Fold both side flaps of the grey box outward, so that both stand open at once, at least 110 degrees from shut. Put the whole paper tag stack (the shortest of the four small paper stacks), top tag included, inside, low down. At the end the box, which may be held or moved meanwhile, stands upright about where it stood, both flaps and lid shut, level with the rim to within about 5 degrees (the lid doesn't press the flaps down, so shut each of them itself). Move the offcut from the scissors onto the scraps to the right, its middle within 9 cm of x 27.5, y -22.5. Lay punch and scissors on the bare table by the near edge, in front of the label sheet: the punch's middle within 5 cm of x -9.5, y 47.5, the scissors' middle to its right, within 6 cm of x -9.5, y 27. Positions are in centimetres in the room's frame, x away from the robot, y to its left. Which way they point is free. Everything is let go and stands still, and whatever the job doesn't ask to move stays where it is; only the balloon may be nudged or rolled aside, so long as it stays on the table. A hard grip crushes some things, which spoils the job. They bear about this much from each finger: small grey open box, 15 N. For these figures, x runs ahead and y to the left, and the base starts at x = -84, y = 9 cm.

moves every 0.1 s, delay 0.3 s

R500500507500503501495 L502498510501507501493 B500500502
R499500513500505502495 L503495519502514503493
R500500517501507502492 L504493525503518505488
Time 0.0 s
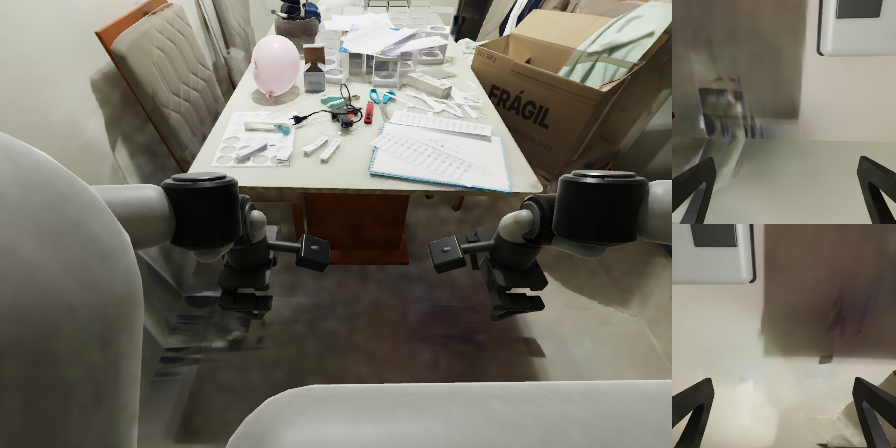C546 R562618319499600501499499600089e618531266 L473616320500600504499504400089e418530264

R497502514500507502495 L506493523503518504493
R497502516500507502492e494501512 L505493523503518504488e508490510
R497502517500507503494e494500512 L504493524503517504493e508490510
R497498519502506502491 L504490527504517504489
R496496520502506502495 L506492525504518504493
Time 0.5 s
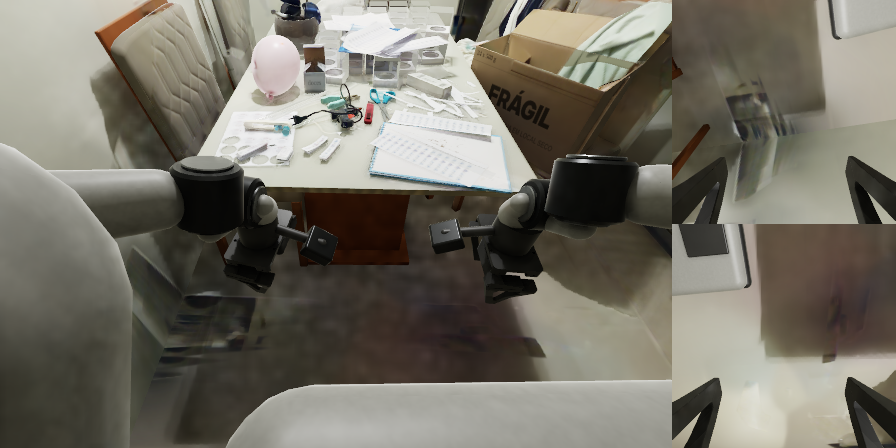C546 R563618326496600501511499599077e617533269 L476614330497600508470507405071e420529268

R497499518501506503492 L505492526504518504488
R498501517501507503495 L504492525503517504493
R498503515500507502492 L504492526503517504488
R496502516500507502495 L505492526504518505493
R496501517500507503491 L505492525504518504488
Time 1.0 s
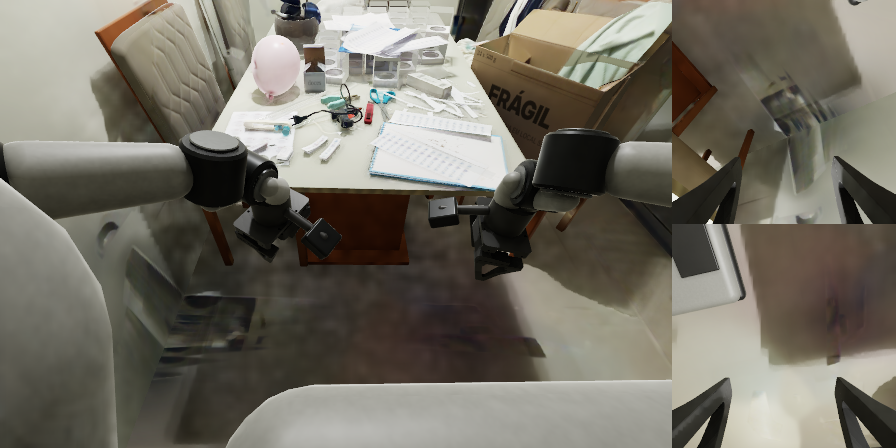C546 R563617335493600504522497597063e615535273 L479612341495599515441509420052e423527273

R496501516500507503494 L506492524503517504493
R497502515500507502492 L504492526504517504488
R496502516501506503495 L506492525504518504493
R496501517501506503492 L506492525503518504489
R498501516500507502495 L507491527504517503493
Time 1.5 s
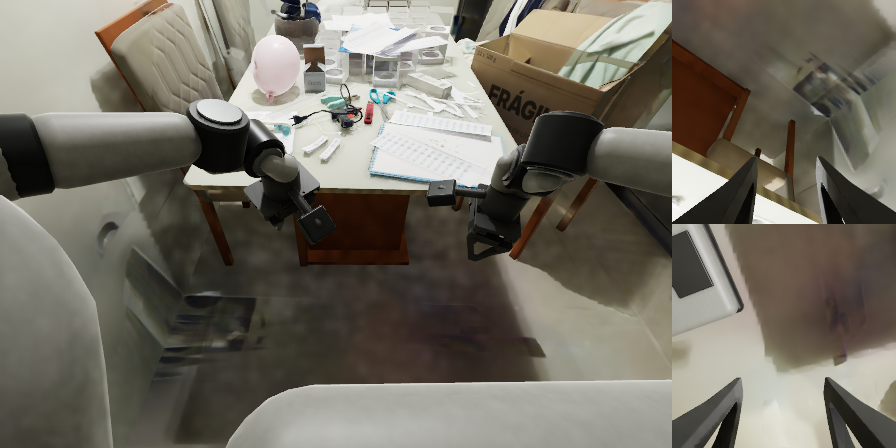C546 R563617343491599506535498594049e613540278 L481608354494597522416507446032e427529279

R497502516500507502492 L507491527504517503488
R496501517501507503495 L507492525504518503493
R496502509500504502500 L505495516503510502500
R497502508500503502494e495501506 L505495514502509502494
R497502509500504502494 L504495515502510502494
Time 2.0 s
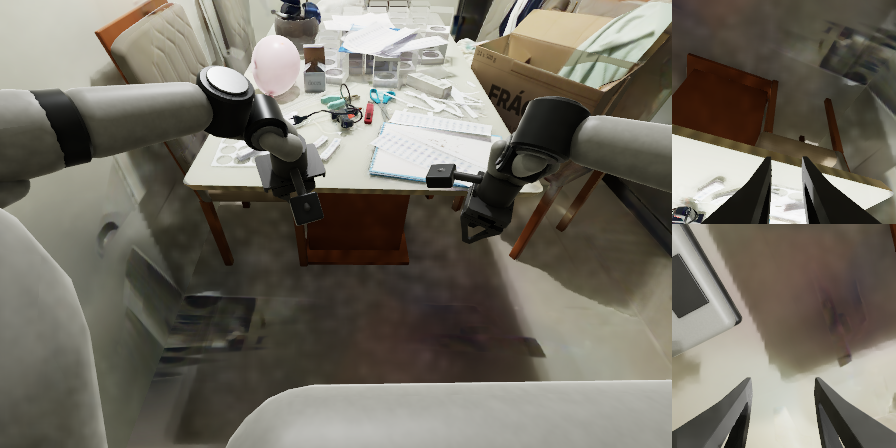C546 R563616351488599508545498589037e611543281 L484605365496596528404504473015e432531285

R498500511501504501500 L504494517503510502500
R495498508 L503495510502506501500
R496499507500502501495 L502497508501505501493
R498500506500502501495 L501496510502506501493
R497498507501502501500 L501495510502505501500
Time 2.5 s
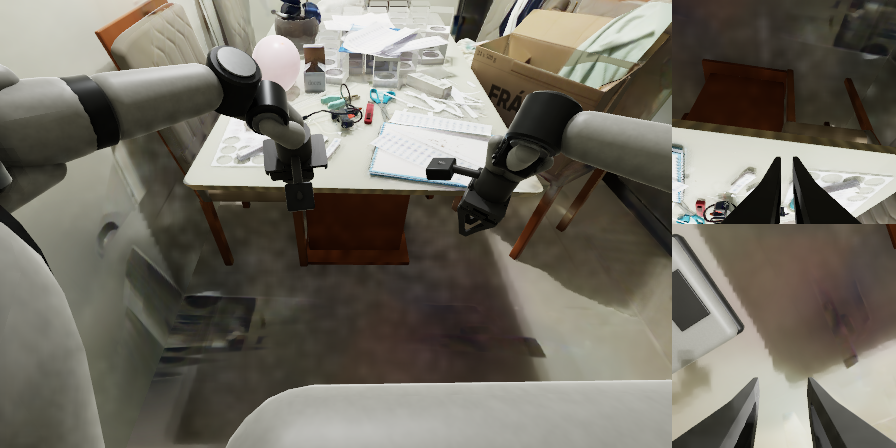C546 R563617354486599508550500586031e610545283 L486604371498595531401502488007e436532290

R496498505 L502496508501504501500
R497500505500502501500 L501497507501504501500
R498500505 L501496508502504501500
R498499506500502501500e496496504 L501496507502504500500
R497499504e497495504 L501497506501503500500
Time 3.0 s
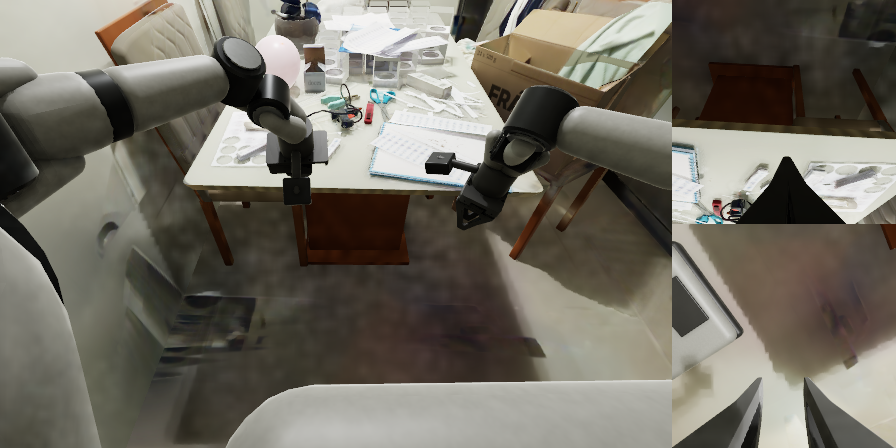C546 R563617357486599509553500585026e608545285 L487603375499595532400500497000e438533292

R497498504 L500498504
R495498502 L500498502
R496501501 L500498502
R496501501 L499498502
R496501501 L499498502
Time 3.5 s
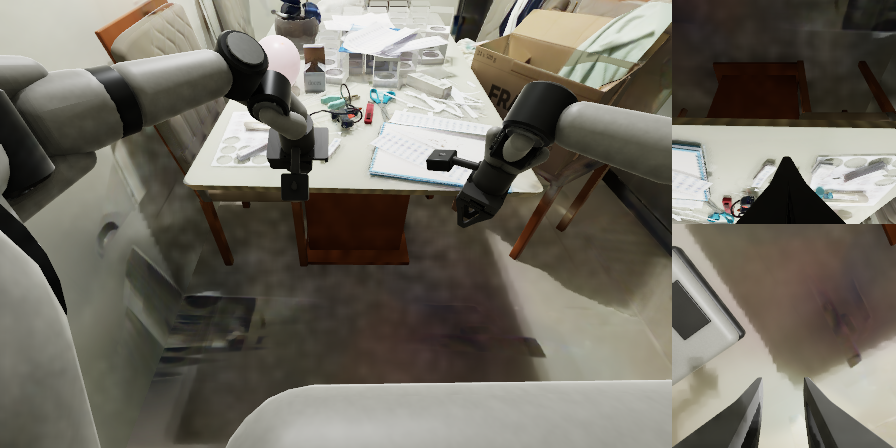C546 R563617358486599509555501583026e608545285 L487603376500594533400500501000e440533293

R497500500 L499498502
L499499501
hold
hold
B505500500
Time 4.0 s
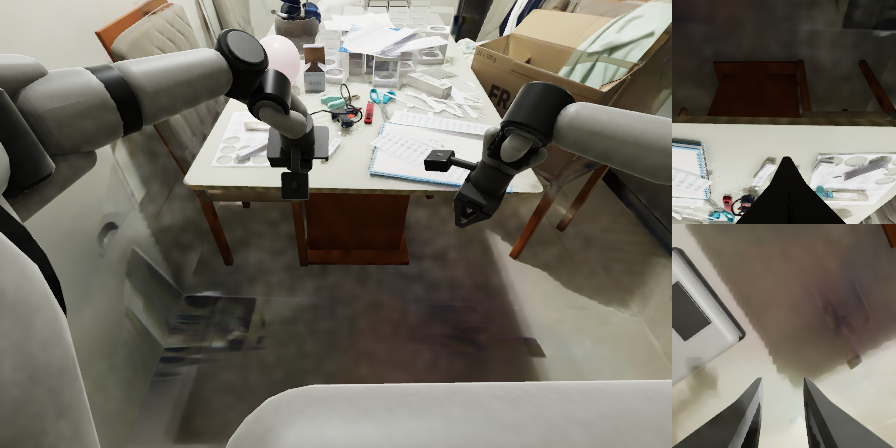C546 R562617358486599509555501584026e607545286 L487602377500594533400500501000e440533294

B510500500
B515500500
B518501500
B519501500
B519501500
B519501500
B519501500
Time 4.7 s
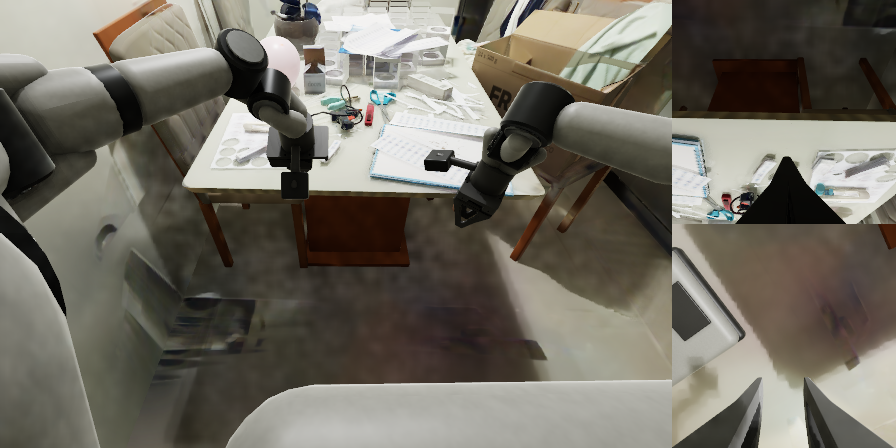C546 R560614361486599509554501584026e605541289 L484599379500594533400500500000e437530296

B519501500
B519501500
B519501500
B519501500
B519501500
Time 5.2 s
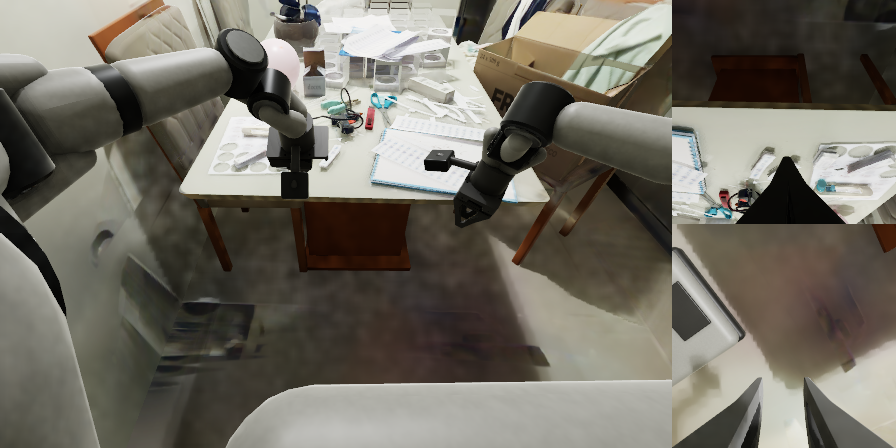C546 R561613363486599509554501584026e607541292 L486598381500594533400500500000e439529298

B519502500
B519502500
B519502500
B519501500
B519501500
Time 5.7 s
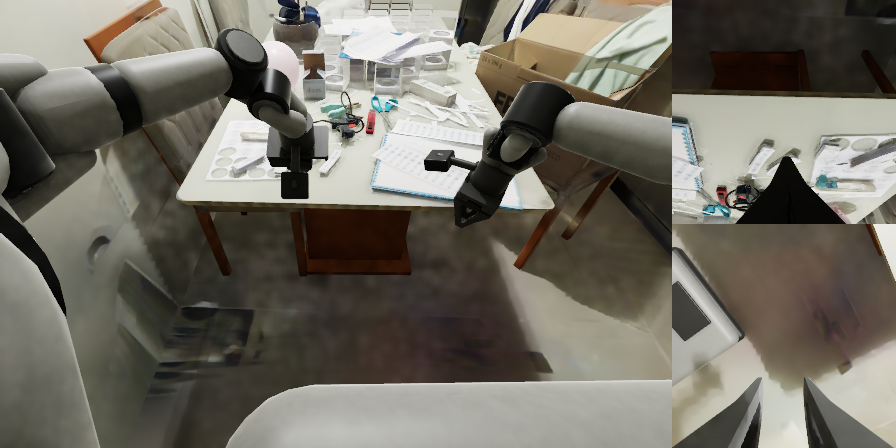C546 R560611362486599509554501584026e606539290 L485597380500594533400500500000e438528297

B519501500
B519501500
B519501500
B520502500
B520502500
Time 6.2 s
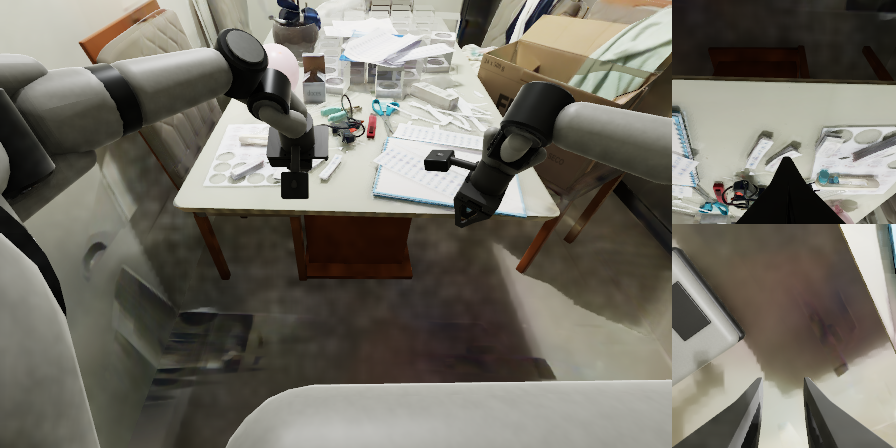C545 R557613367486599509555501584026e602541295 L482599386500594533400500501000e435530303

B520502500
B519501500
B519501500
B519501500
B519501500
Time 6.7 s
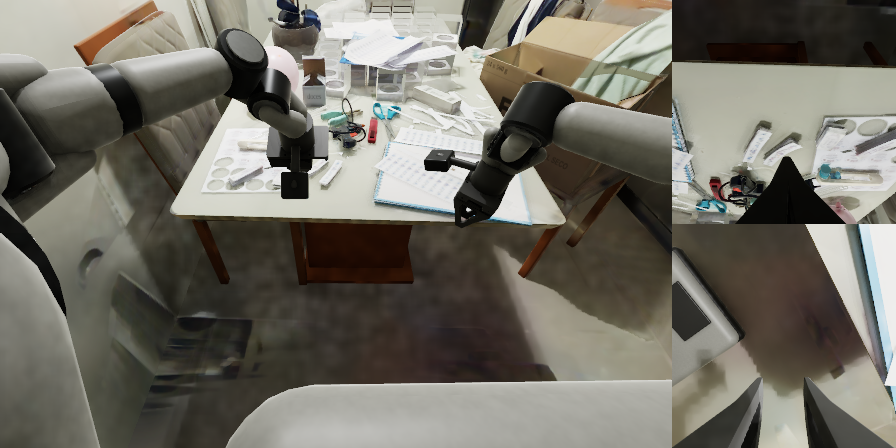C546 R558614363486599509555501584026e603542291 L483599382500594533400500501000e436530298

B519501500
B519502500
B519502500
B519502500
B519501500
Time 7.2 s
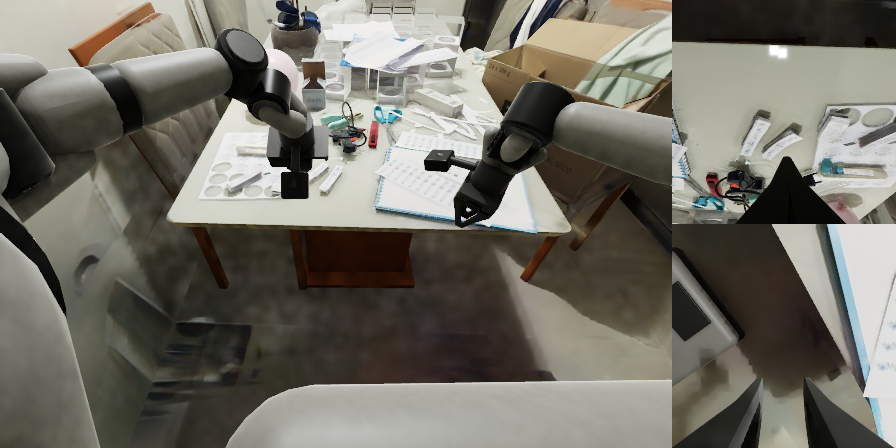C546 R557615364486599509554501584026e602542292 L481600382500594533400500500000e435531299

B519501500
B519501500
B519501500
B519501500
B519502500
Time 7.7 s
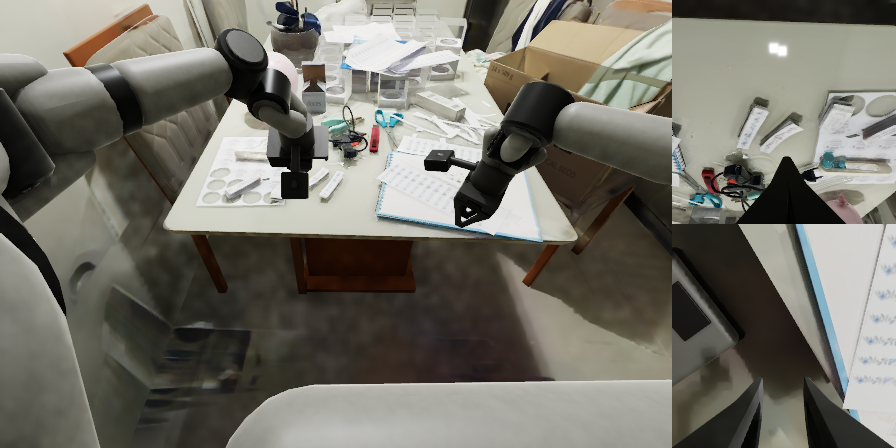C546 R560613363486599509554501584026e606541291 L484599381500594533400500500000e438530297

B519502500
B519502500
B519501500
B519501500
B519501500
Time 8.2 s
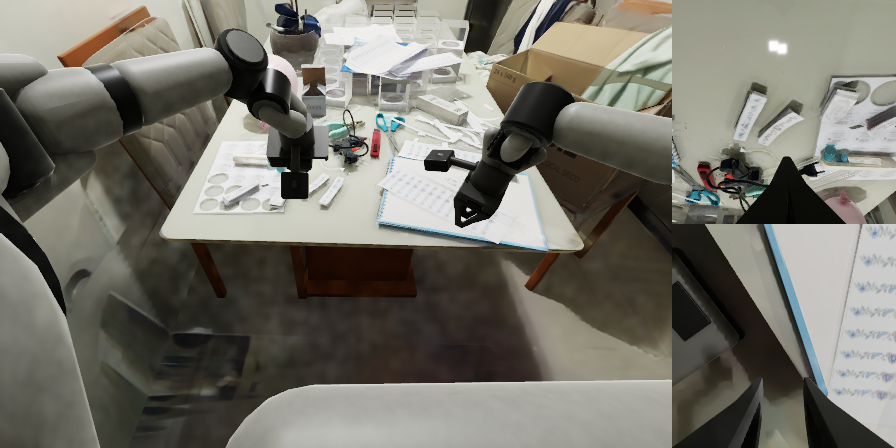C545 R559614364486599509554501584026e604542292 L483600382500594533400500500000e437531299

B519501500
B520501500
B520501500
B520502500
B519502500
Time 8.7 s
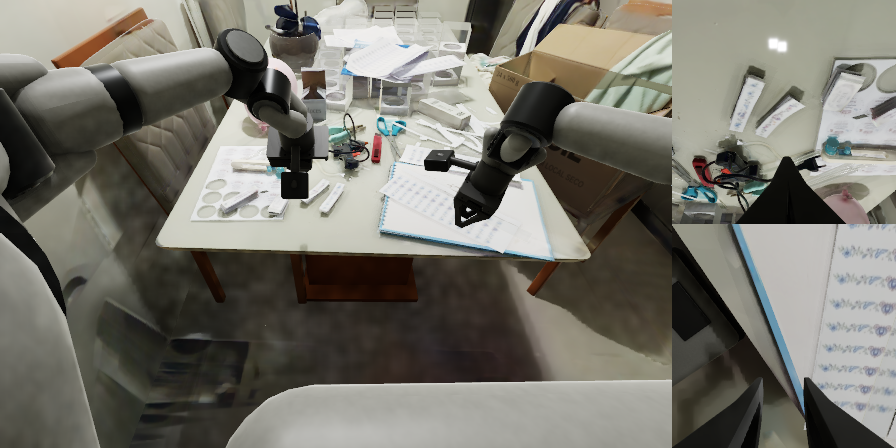C545 R558614366485599508552501585026e606542295 L482599382499594533400500498000e438530297

B519502500
B519501500
B519501500
B519501500
B519501500
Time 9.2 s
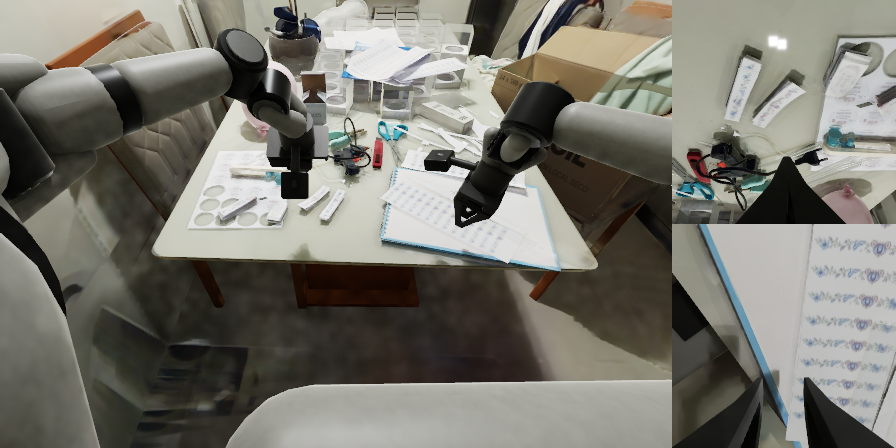C545 R559613364485599509553501585026e605541292 L483598381500594533400500499000e437529297

B519501500
B519502500
B519502500
B519502500
B519501500
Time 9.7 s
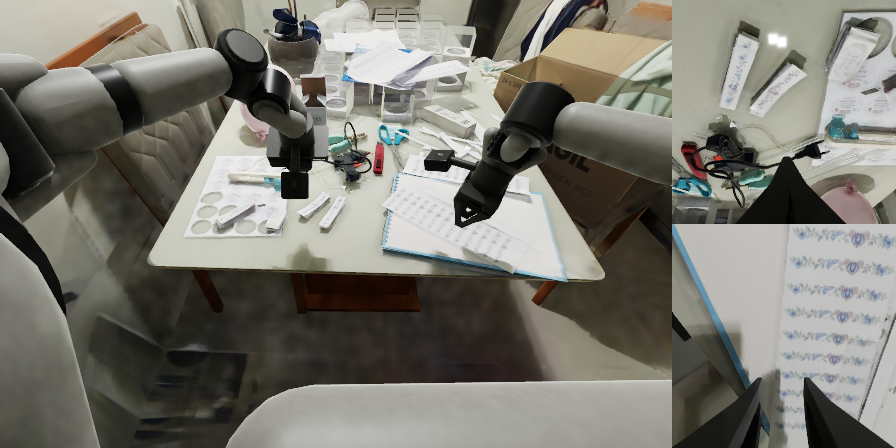C546 R558614365486599509554501584026e603542293 L482599383500594533400500500000e436530299

B519501500
B519501500
B519501500
B519501500
B519502500
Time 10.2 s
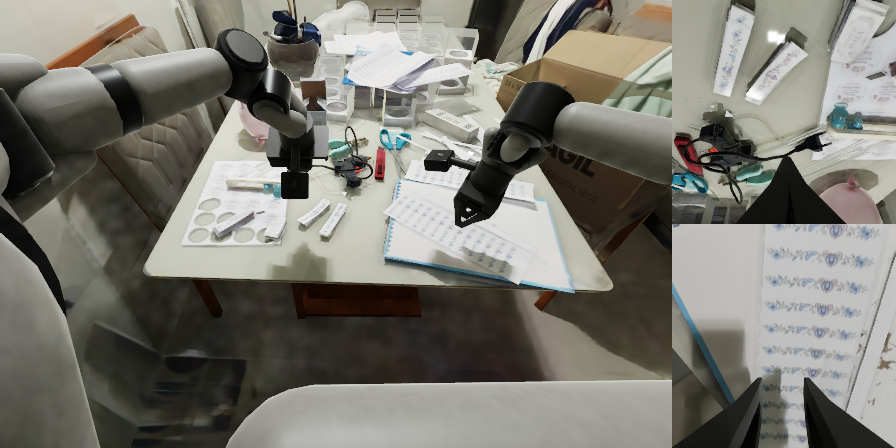C546 R559614362486599509554501584026e604542290 L483599381500594533400500500000e437530297

B519502500
B520502500
B520501500
B520501500
B519501500
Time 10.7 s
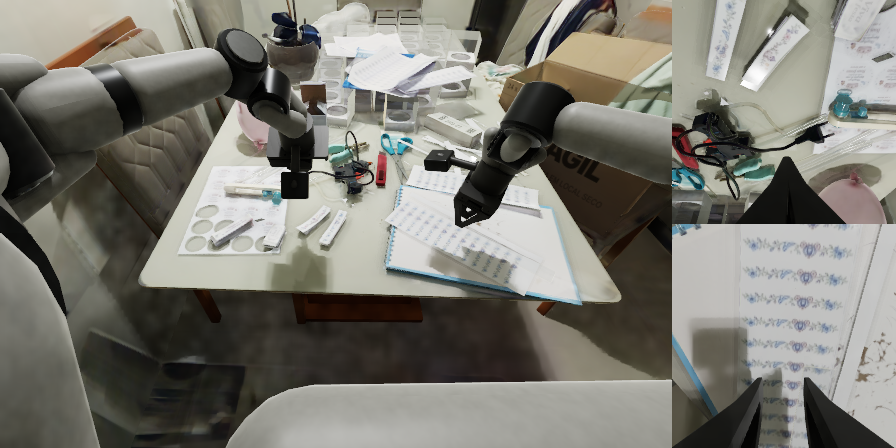C546 R557614364486599509555501584026e602542291 L482599383500594533400500501000e435530299

B519501500
B519501500
B519502500
B519502500
B519502500
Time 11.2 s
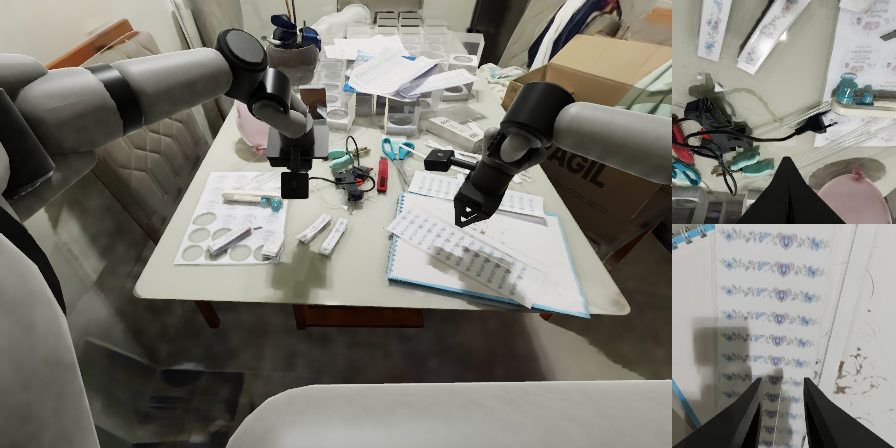C546 R559616362486599509554501584026e604544290 L484601380500594533400500500000e437532297

B519501500
B519501500
B519501500
B519501500
B519501500
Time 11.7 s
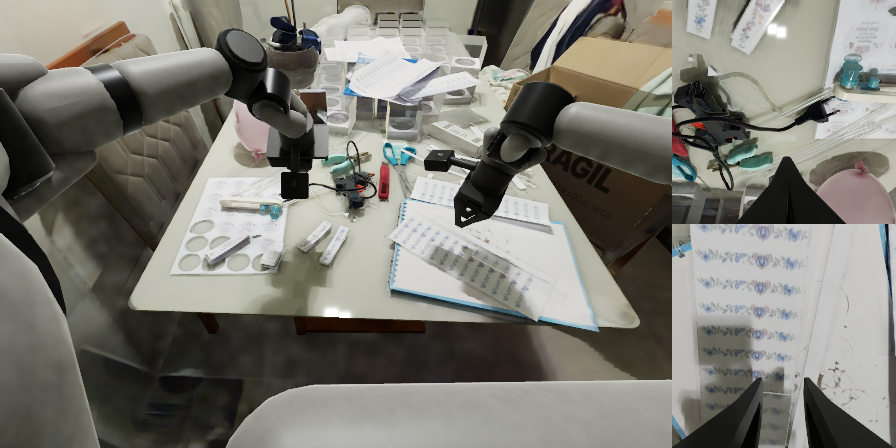C546 R559613365486599509554501584026e605541294 L484598383500594533400500500000e437529300

B519501500
B519502500
B519502500
B519502500
B519501500
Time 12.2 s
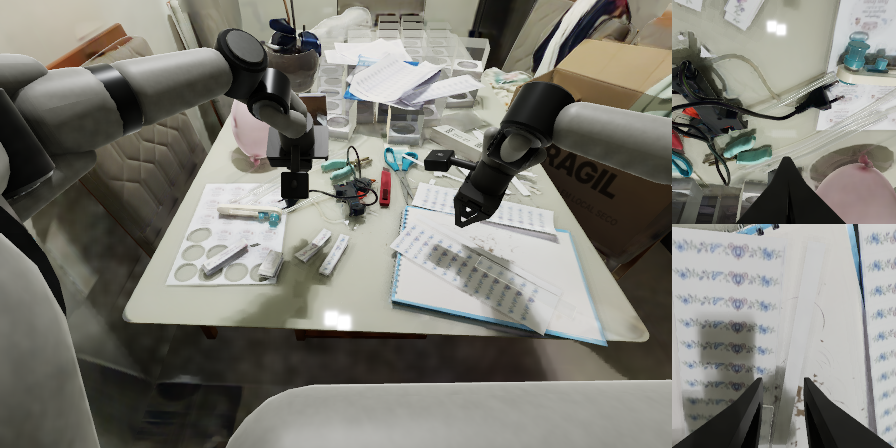C546 R559615364486599509554501584026e605543293 L484600382500594533400500500000e437531299

B519501500
B519501500
B520501500
B520501500
B520502500
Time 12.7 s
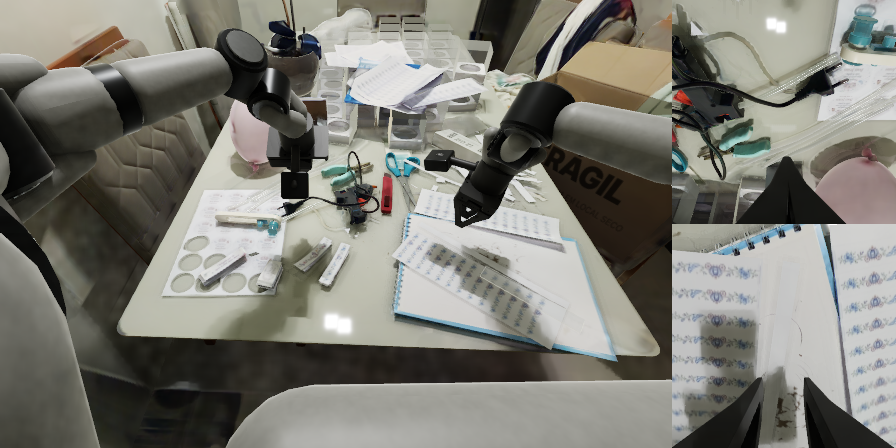C546 R560614362486599509555501584026e605542290 L485600380500594533400500500000e438530297

B519502500
B519502500
B519501500
B519501500
B519501500
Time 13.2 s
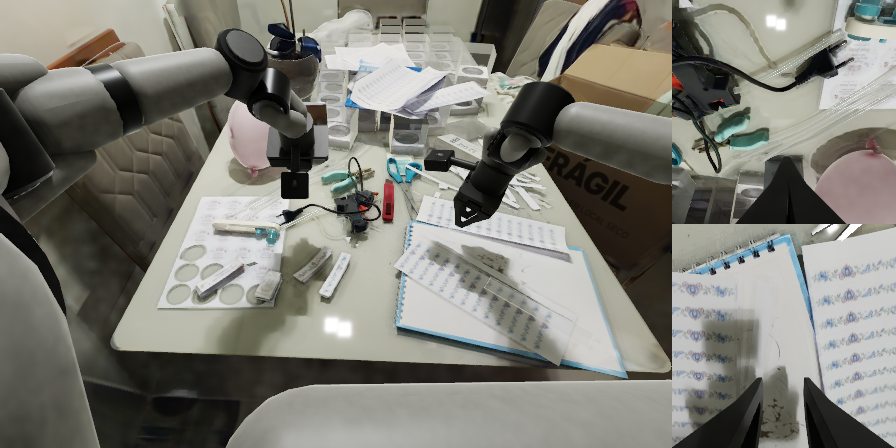C546 R559617363486599509554501584026e604544291 L483602381500594533400500500000e437533297

B519501500
B519501500
B519502500
B519502500
B519502500
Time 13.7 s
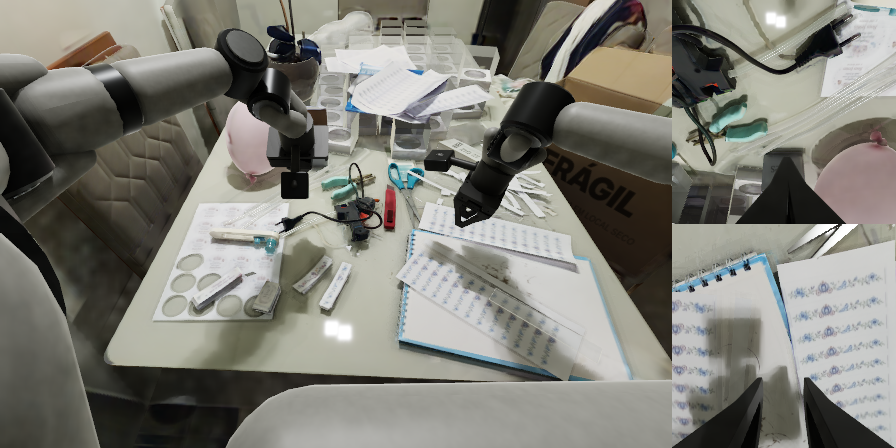C546 R559619363486599509554501584026e604547292 L483604382500594533400500500000e437535298

B519501500
B519501500
B519501501
B519501500
B520501500
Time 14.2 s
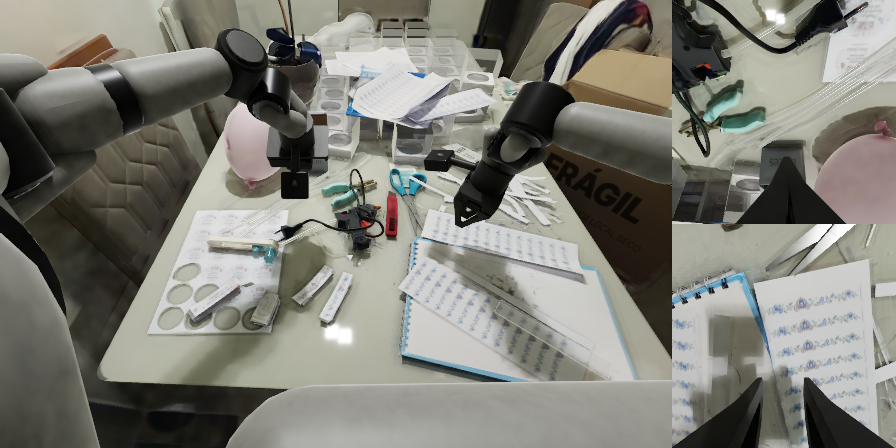C546 R564611364486599509554501584026e610539293 L488596382500594533400500500000e442527298

B520502500
B520502500
B519502500
B519501500
B519501500
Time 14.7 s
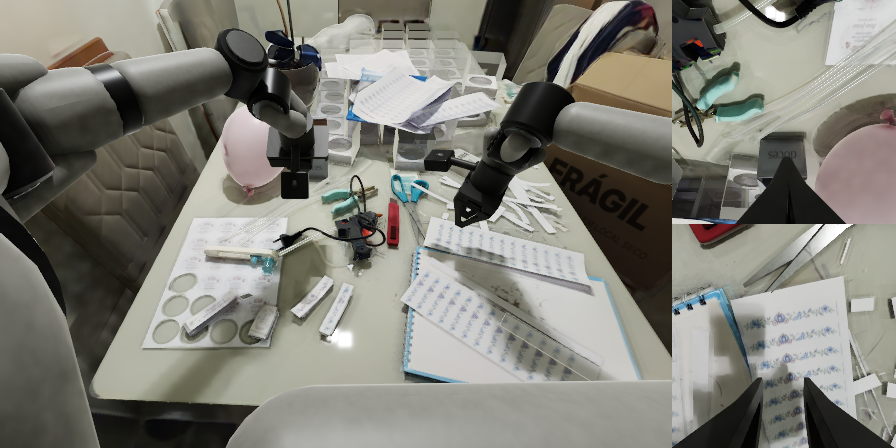C546 R559615362486599509554501584026e604543290 L483600380500594533400500500000e437531296

B519501500
B519501500
B519501500
B519502500
B519502500
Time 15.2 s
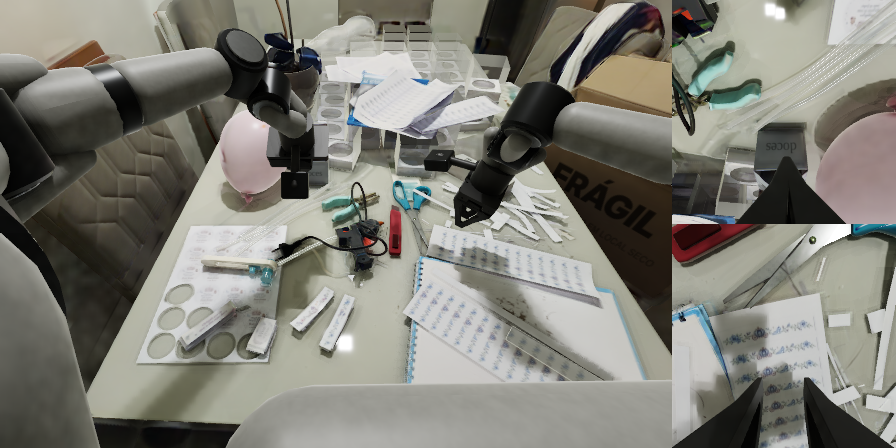C546 R560614363486599509554501584026e605542291 L484599382500594533400500500000e437530298

B519502500
B519501500
B519501500
B519501500
B519501500
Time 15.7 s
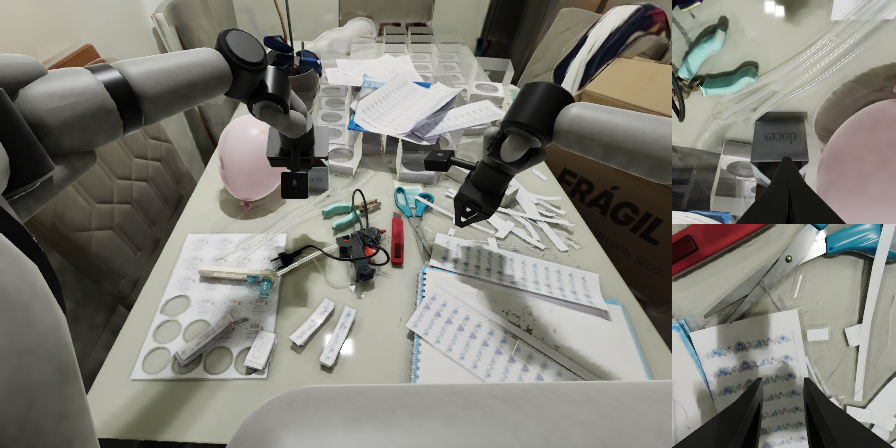C546 R559615365485599509553501585026e605543294 L483601382499594533400500499000e438531298

B519501500
B519502500
B519502500
B519502500
B520501500
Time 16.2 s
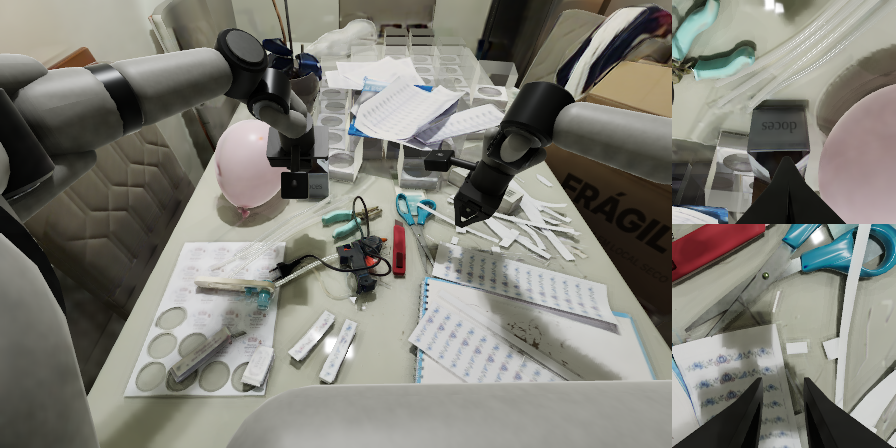C546 R559615360486599509554501584026e604543288 L484601379500594533400500500000e437531295

B520501500
B515501500
B509501500
hold
hold
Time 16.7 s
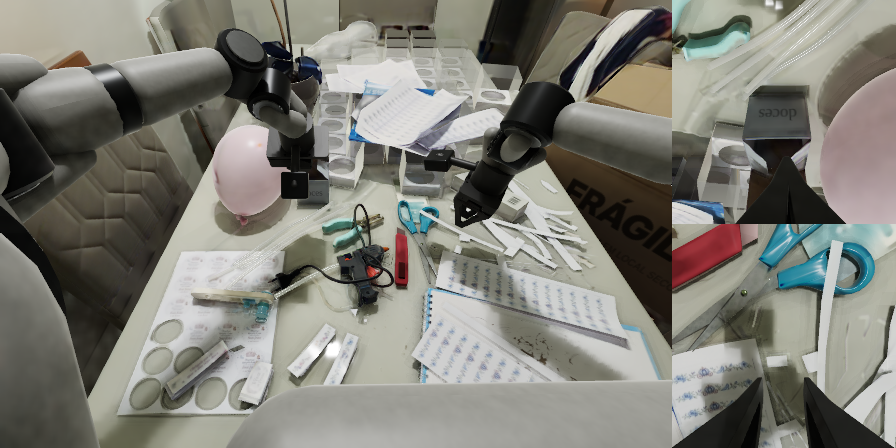C546 R559614362486599509554501584026e604542289 L483600380500594533400500500000e437530296

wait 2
B506500501
B510499500
B514499500
B517498500
B517497500
B517497500
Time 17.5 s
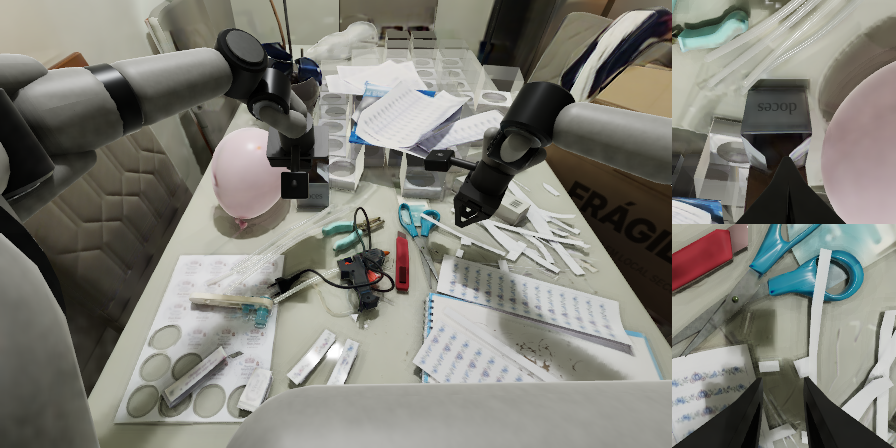C546 R555617363486599509554501584026e601545292 L480602381500594533400500500000e433533298

B517496500
B517496500
B512497500
B508498500
hold
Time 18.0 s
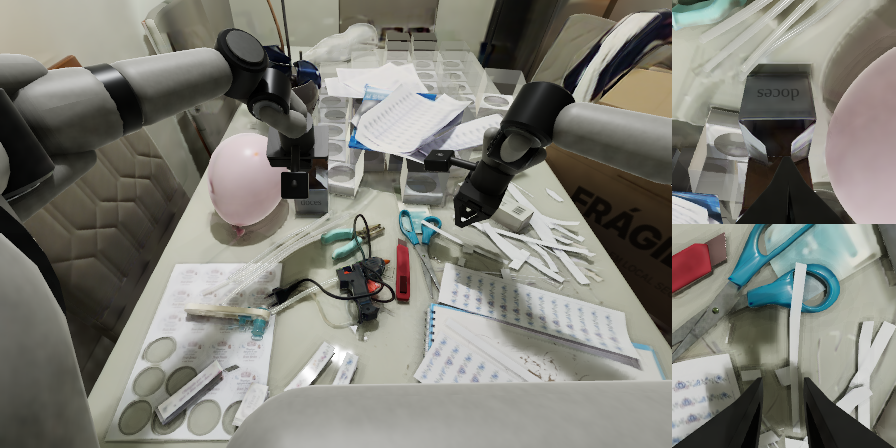C546 R557615365485599508553501585026e603543293 L481601382499594533400500499000e436531297

hold
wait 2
R503515498 L501503506500500500506
R505530496501499500500 L502506512
R505527495 L504505509
R507527494 L507507507
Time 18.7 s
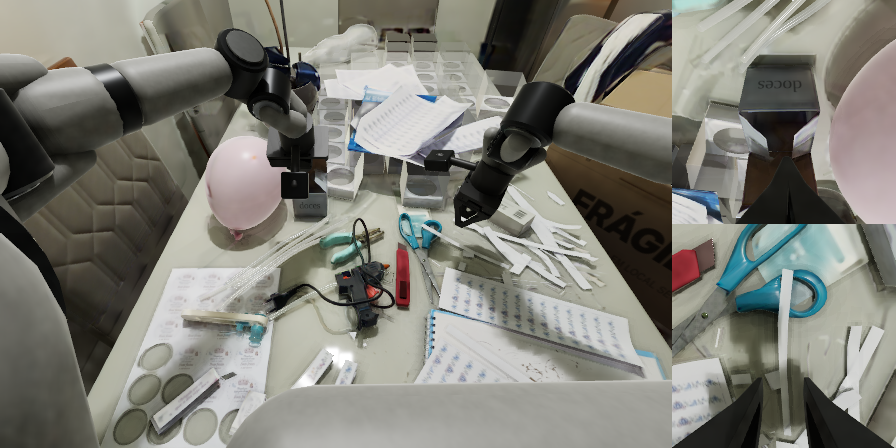C546 R558619361485598510553499585026e605547288 L483603380499594534400499499000e438534295

R507526498500499499500 L505507511500502500500
R505528499 L505509515
R502530495 L506510514
R498519497 L506507507
R497509498 L506503501
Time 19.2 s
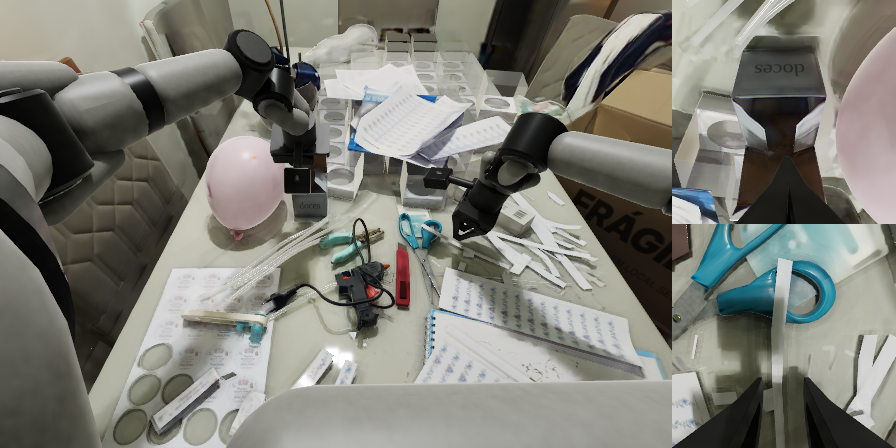C546 R561629360486598510552499585026e605551287 L483605385499594535400499500000e442536298

R499503499500500500495 L502501499
R500503499500500500495 L502501499
R500503499500500500491 L502501499
R500503499500500500491
R500502499500500500491
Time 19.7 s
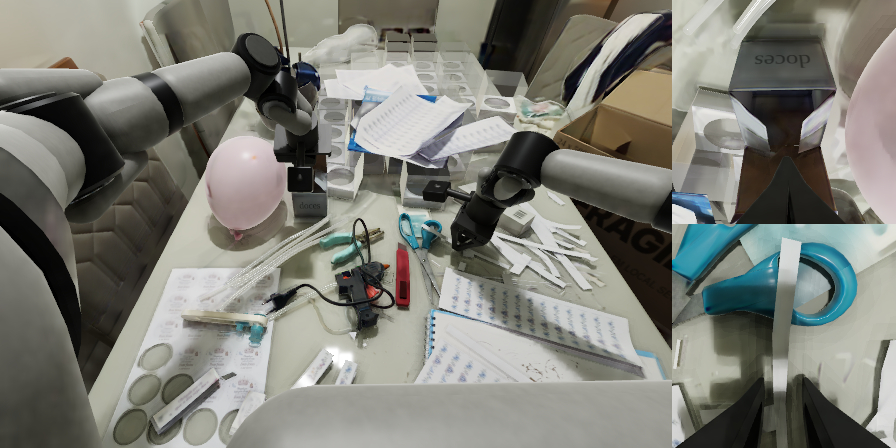C546 R561633359485598509552500585021e605553287 L484607387499594534400499500000e445538300

R500501500500500500494
R500500500500500500495
R500500500500500500495
R499500500500500500495
R500500500500500500495
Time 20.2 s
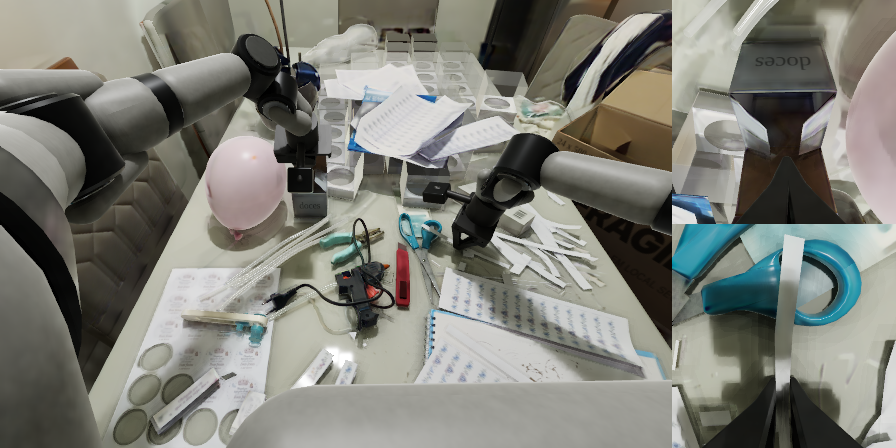C546 R561634359485598509552500585007e605553287 L484607387499594534400499500000e445538300

R500500500500500500495
R500500500500500500495
R500492500500500500506
R500485500
R499487500
R502486501
R503487498
R502485499
R502487500
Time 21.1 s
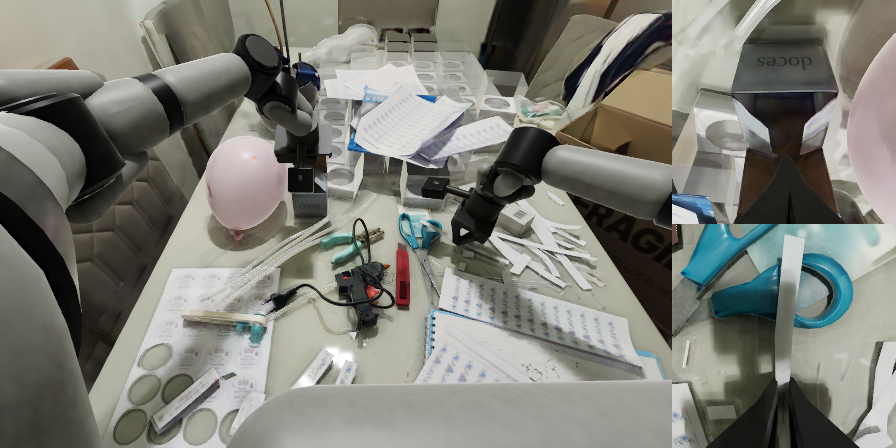C546 R560631359485598510552499586007e605552287 L484607387500594534400499500000e445538300

R502489500
R502490499
R502490499
R501490500
R502490500
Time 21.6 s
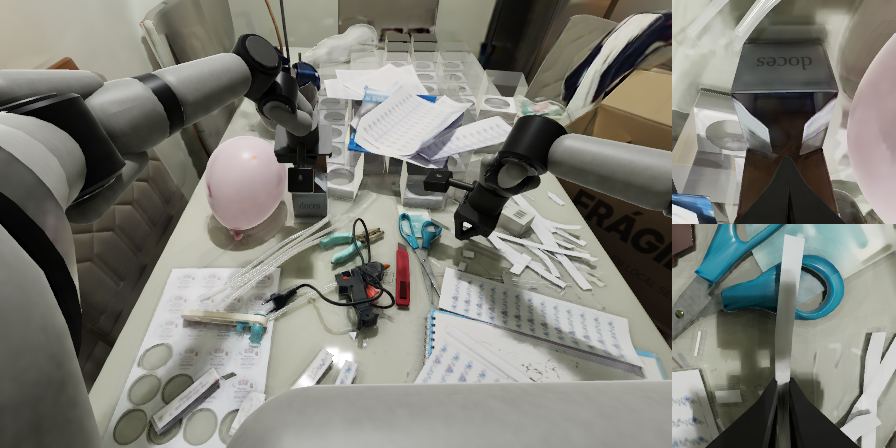C546 R560626359486598510552499586007e605549287 L485607387500594534400499500000e445538300

R501491500
R501494500
R501496500
R501496499
R501496499
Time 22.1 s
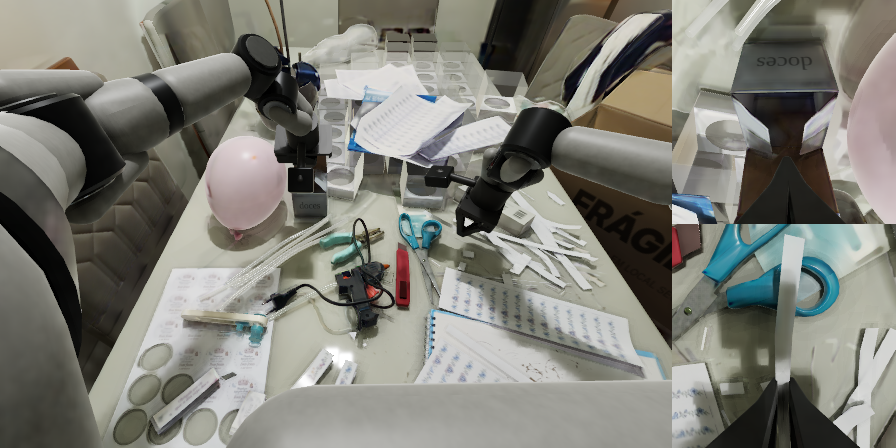C546 R560624359486598510552499586007e606548287 L485607387500594534400499500000e445538300

R502496500
R502497501
R501498500
hold
hold
hold
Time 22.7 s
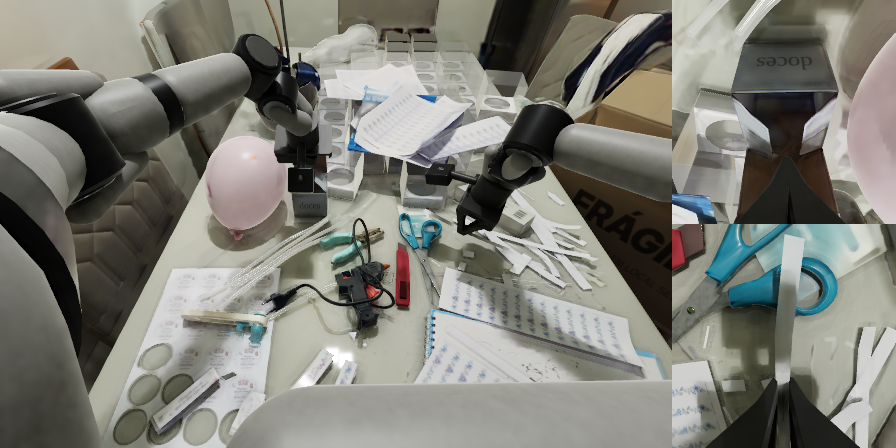C546 R560623359485598509552500585007e606547287 L485607387500594534400499500000e445538300

hold
R515500498500495500500 L501504505
R530500496500490500500 L501509510
R543501495500488499500 L501514512
R531502496500493499500 L501512506
R530503496500492498500 L503510503
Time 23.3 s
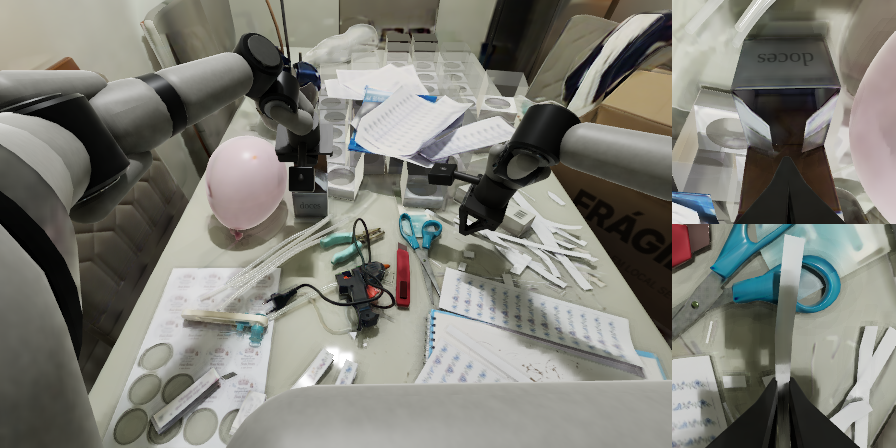C546 R564623358483598508545500589007e608545284 L485607389500594535400499501000e447539301

R532503494499488499500 L501509503
R542503493499488499500 L499512504
R534503495500494498500 L498510501
R529504494499491499500 L499510500
R530505494499485500500 L500511500
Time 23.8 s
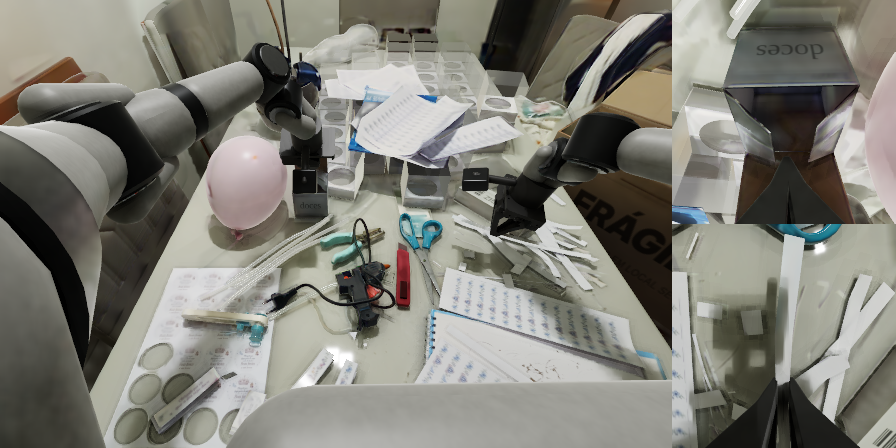C546 R582622357482598505527500596007e613538277 L485613392500594534400499501000e451542304

R533505494499489499500 L499511500
R536513493499494498500 L498513500
R530520493499494499500 L498514501
R520525493499497500500 L500510501
R510525494 L499506501
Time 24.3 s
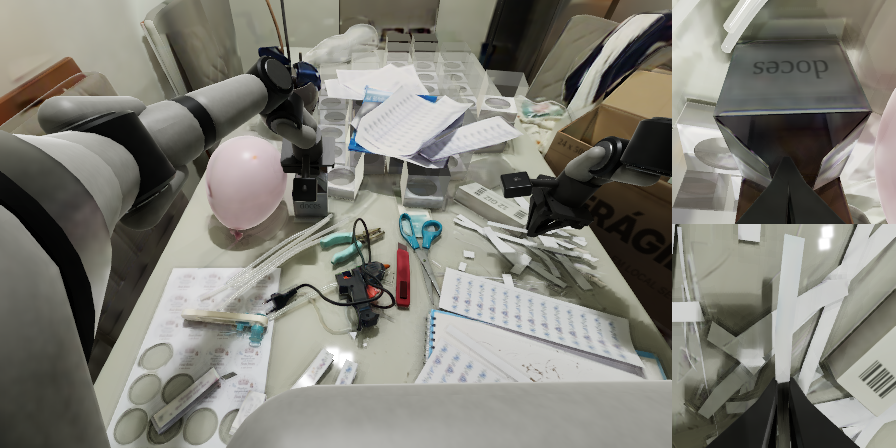C546 R595623356482598503509499600007e616536273 L485618392500594534400499502000e453544304

R501515498 L499500502500500500514
R499507502 L499499503500500500510
R498503502501499500520 L499498502500500500512
R498504502501499500520 L499498500500499500505
R498504501501499500513 L499498500500499500510
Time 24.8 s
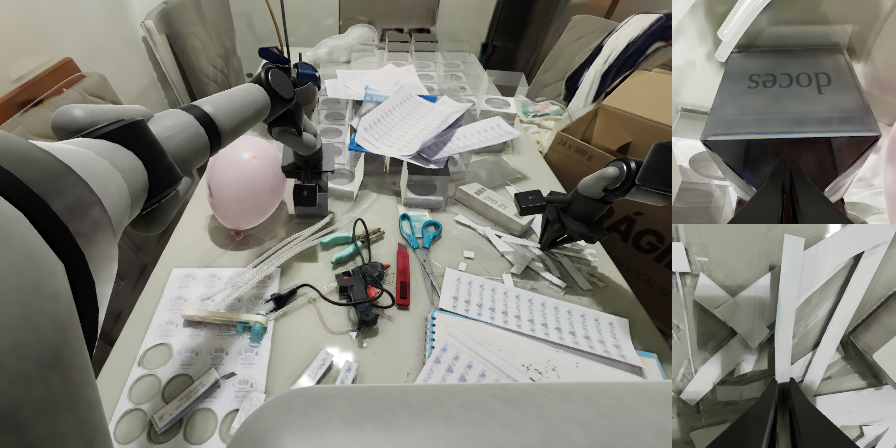C546 R600629354483598501509501600010e616538272 L486619393500594534400500502010e454546304

R498504501 L497498500500499501507
R499504500 L496498500500500501512
R500503500 L497498500500499501509
R500488500 L497499500500499501513
R500473500 L497499501500499501509
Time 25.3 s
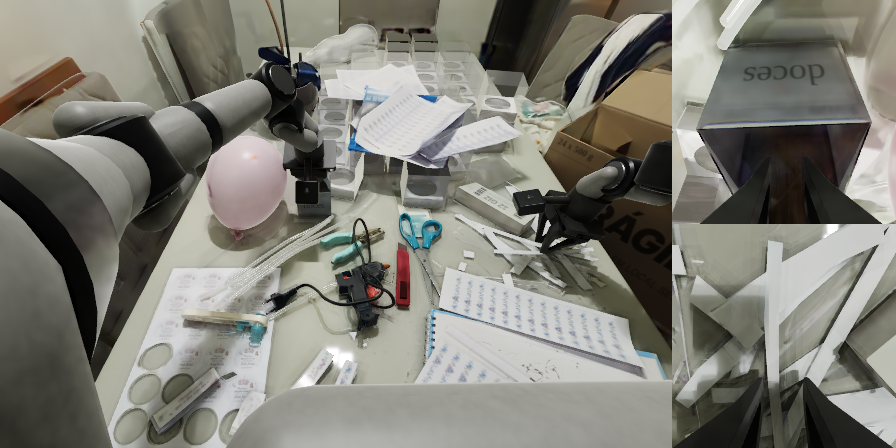C546 R599630354483598501508500600025e616537272 L487618393501594534400500502024e454545305

R500463499 L496499501501500500514
R504459500 L496499501501500501510
R504475499 L497499501500499500514
R502490498 L498500501500499500510
R500498498 L499500501500500500506
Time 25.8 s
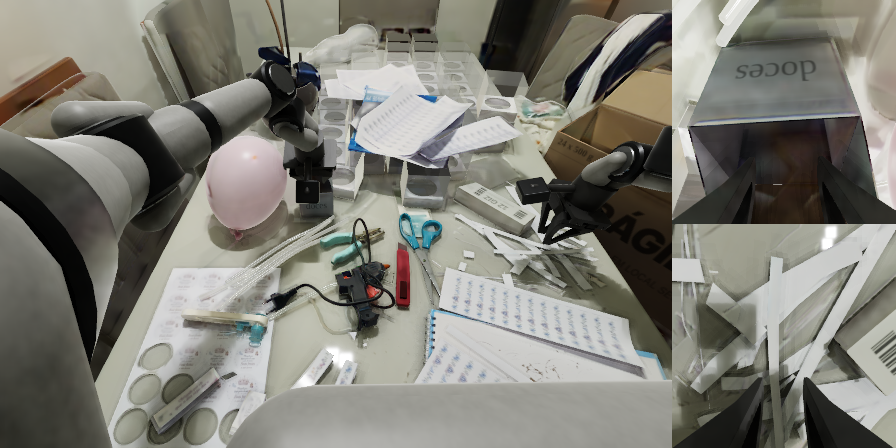C546 R599618355482598502507499600025e616534271 L486618393501594534400501502045e454545305

R500499497
R501499497
R500499497
R501499498 L501495500
L501489500
